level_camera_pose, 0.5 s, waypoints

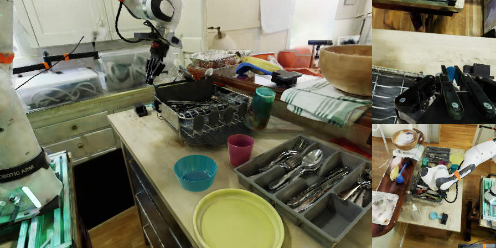R -170 214 882, -39 88 -28, -58 0 82, 20. Camera 404, -3 44 90, 100 6 0
R457553470461588472442500582020

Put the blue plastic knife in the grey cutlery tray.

R443536460462588473442500582000
